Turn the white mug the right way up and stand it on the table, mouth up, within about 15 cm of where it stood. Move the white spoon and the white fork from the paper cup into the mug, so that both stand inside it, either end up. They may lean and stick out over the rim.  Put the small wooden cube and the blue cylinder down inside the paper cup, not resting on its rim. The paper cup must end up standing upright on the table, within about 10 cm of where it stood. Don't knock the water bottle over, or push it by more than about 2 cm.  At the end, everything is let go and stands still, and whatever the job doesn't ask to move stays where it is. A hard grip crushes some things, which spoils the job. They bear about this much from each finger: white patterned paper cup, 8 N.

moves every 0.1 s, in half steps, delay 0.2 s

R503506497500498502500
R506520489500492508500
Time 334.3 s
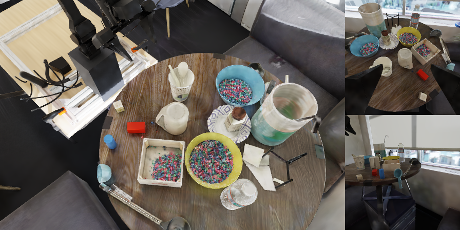C563 R487621359554568450433497425086

R513538476502482517500
R518558465505474526500
R518572457506468528500
R515586452510462527500
R511592451511460523500
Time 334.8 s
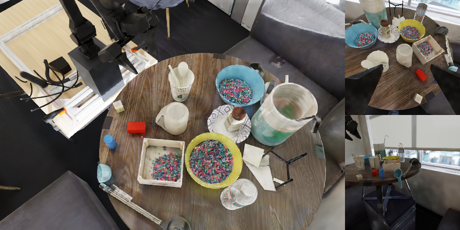C563 R489635351549579463450491414086

R506594454512460519500
R501592457513460515500
R498586463512464511500
R494572470509470504500
R495556478508478502500
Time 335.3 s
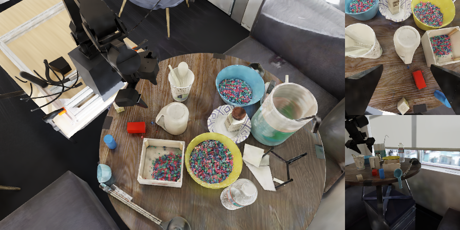C563 R489656341545588487479496402086

R497532487504486499500
R499512494502494500500
hold
hold
hold
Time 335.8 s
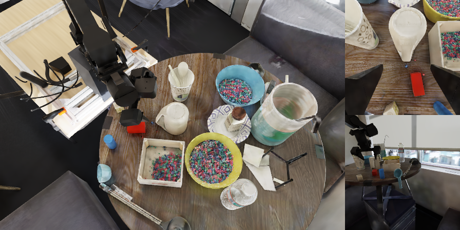C563 R488664338546589496489501401086

hold
hold
R507508497500498498460
R515518497498498498460
R517524496498498498472
R517524498500498498494
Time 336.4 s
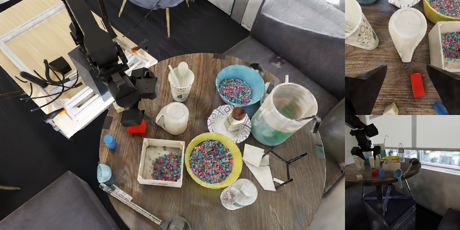C563 R489665338547588496490500400050

R517524496500500500508
R517526496
R517526498500498498500
R515524495
R513526497
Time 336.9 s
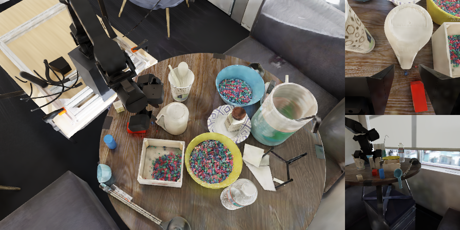C563 R494672337548588496491500400043

R515524497
R508514500498500500460
R504506501500500500460
R498502500500502500472
R498498500500500500483
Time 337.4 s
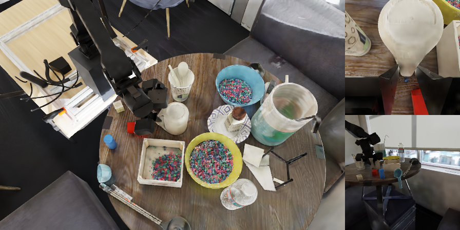C563 R496676337548588496492500400018

R498500500500500500483
R500500500500500500483
R497494503500504500490
R494488507500506500490
R492488508500520500490
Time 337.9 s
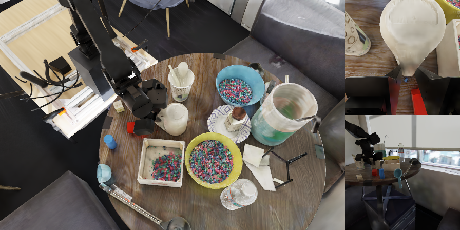C563 R496676337548588496491500400018

R492494507500534498490
R492496507500542498490
R490498508500540498490
R490500508500540498490
R490500508502542498490
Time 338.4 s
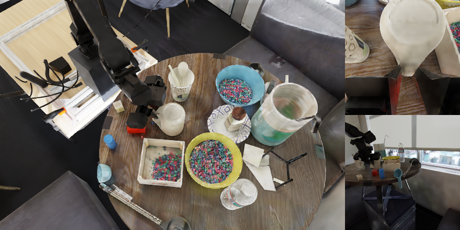C563 R493675339545588483464500407018

R492504507500530500490
R495510505500516500490
R496508501498504500515
R498500500500500500515
R500498500500500500514
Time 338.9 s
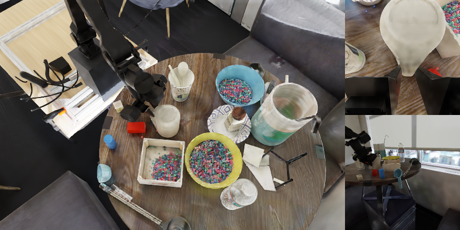C563 R492676341540588473445499416026

hold
R500502500491500486500
R502502498482500471500
R500504498477500466500
R502502498477500466500
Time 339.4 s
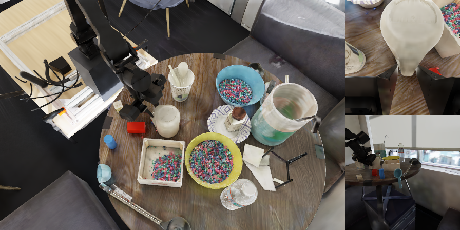C563 R492676340547582468445499416031

R502502500479498467500
R502500500479498467500
R502500498477500466500
R500502498477500464500
R500502500477500464500
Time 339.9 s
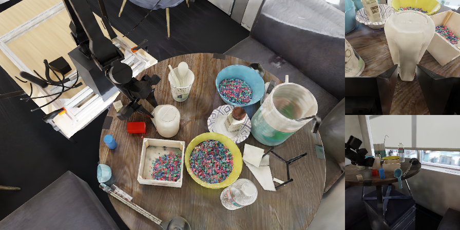C563 R492677340570554453445499417031

R500500500477498466500
R502500500486498480468
R500502502497500493468
R500502500502500500481
R500504502502500500483
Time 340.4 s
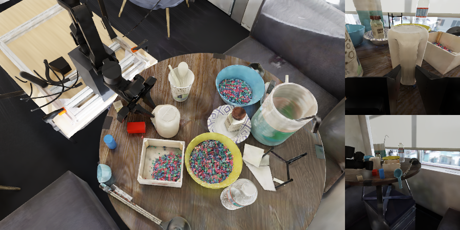C563 R493676339579533448445499417017

R500502502500500500483
R500504500500500502483
R500494502
R500480502
R499476504502502498490
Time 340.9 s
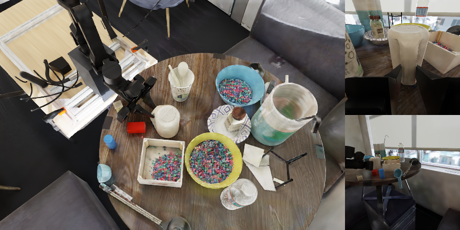C563 R493676340578534448445499417017

R500470500503502495490
R502468502506506489490
R501468504510510484490
R503466507513512478490
R500466508518514473490
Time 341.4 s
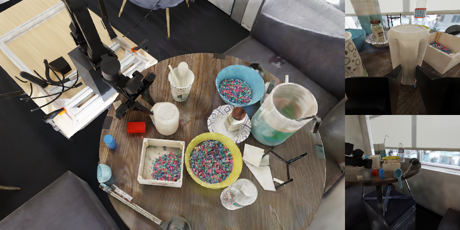C563 R493671341578533447442507419017

R501476506513510480490
R503474505513512480490
R501472506515514477490
R500466508519518469490
R500464508519518469490
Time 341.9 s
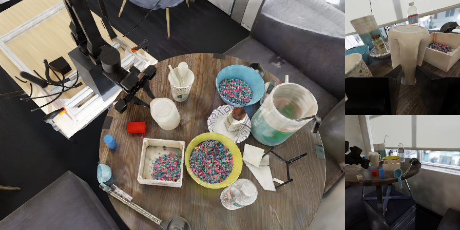C563 R493664343576526441435532431017

R503478507512510482490
R502490500504504493490
R500494500
R500494500
R500494498
